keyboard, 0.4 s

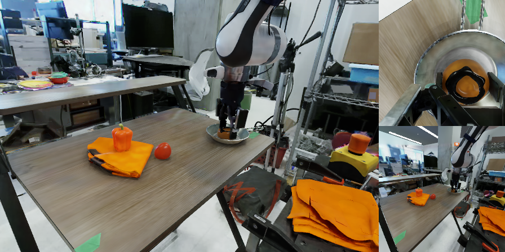R 140 281 658, 1 100 -1, 37 -2 -93, 63. Camera 300, 2 37 93, 100 -6 0

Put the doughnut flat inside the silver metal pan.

> x40
